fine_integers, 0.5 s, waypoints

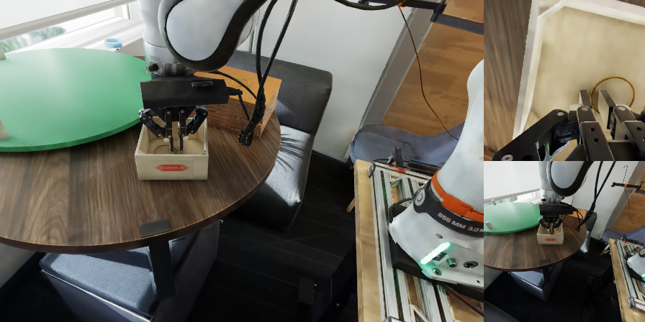R 558 84 23, -1 0 -100, 76 65 -1, 16. Camera 295 485 391, 21 -74 -65, -93 -36 12
55787,8440,2331,-13048,-28502,42,1577

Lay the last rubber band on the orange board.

55905,8410,1539,-13082,-28547,-39,1554
